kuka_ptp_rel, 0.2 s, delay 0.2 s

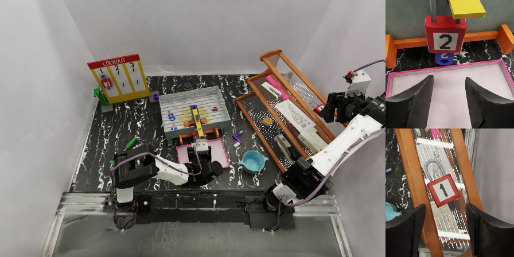R joints -53 81 103 -76 -43 -47, 255 -476 339, 80 7 -59, 14 -99 7, 58. L joints -76 106 47 16 -75 -44, 236 -7 78, 98 5 -17, 6 -100 5, 45. Camera -192 2 962, 51 2 -86, 1 -100 -2

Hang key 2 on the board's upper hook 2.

R: PTP_REL {A1 0.00, A2 0.05, A3 -0.04, A4 0.06, A5 -0.11, A6 -0.08}
R: GRIP(58.1)
L: GRIP(45.9)
